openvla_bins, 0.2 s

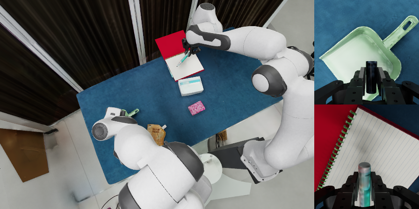R 192 -319 1195, -13 43 89, 77 61 -19, 15. L -202 97 1076, 6 -2 100, 98 17 -6, 15. Camera 1135, 0 -29 -96

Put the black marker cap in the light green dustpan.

131 126 129 128 128 130 0 128 128 128 128 128 128 0
